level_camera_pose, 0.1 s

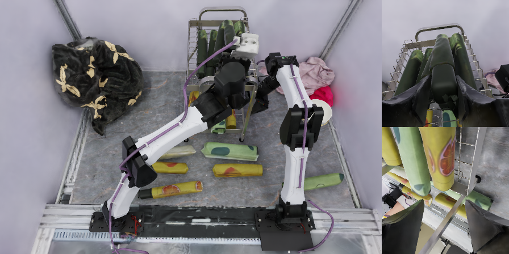R 210 820 577, -55 83 0, 83 55 -7, 59. L 116 521 579, 9 -12 99, 99 11 -8, 35. Camera 962, -2 86 51, 100 2 0
R552705394445583500583555493059 L529630395509488599599511492035

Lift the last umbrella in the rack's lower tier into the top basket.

L530634395511492599598516490031
